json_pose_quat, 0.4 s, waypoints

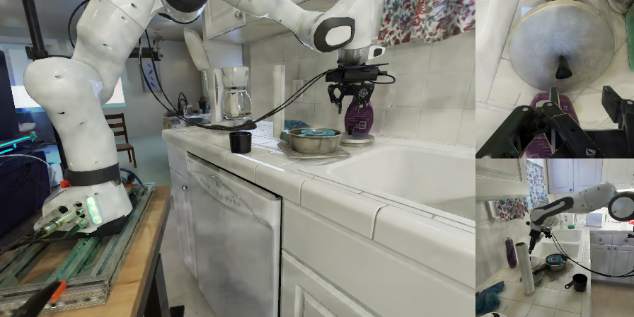R 789 144 114, 24 32 -92, -79 62 1, 46. Camera 285 -617 198, 13 95 -28, 99 -15 -3
{"arm": {"position": [0.789, 0.144, 0.114], "rotation": [0.179, -0.428, 0.881, 0.092], "gripper": 0.046}}

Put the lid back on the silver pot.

{"arm": {"position": [0.799, 0.139, 0.113], "rotation": [0.175, -0.417, 0.888, 0.082]}}
